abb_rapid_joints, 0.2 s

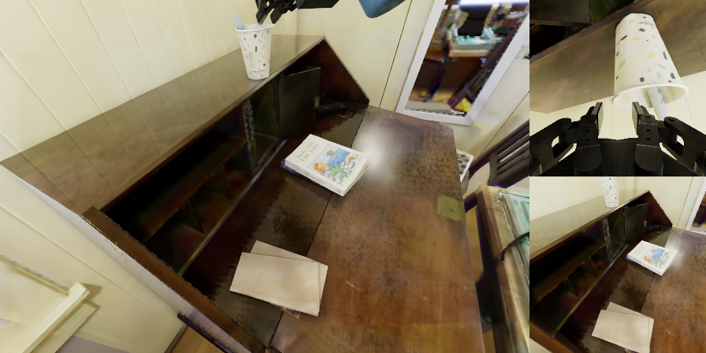R joints -200 -74 92 -160 -90 187, 745 -124 373, 75 -27 -60, 40 91 9, 34. Camera 423 419 444, 42 -59 -69, -85 -52 -7
MoveAbsJ [-199.6,-74.5,92.1,-160.4,-90.4,186.6], vmax, fine, tool0;
g_MoveTo 33.9;

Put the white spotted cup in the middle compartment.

MoveAbsJ [-199.7,-73.6,92.7,-161.5,-90.3,186.7], vmax, fine, tool0;
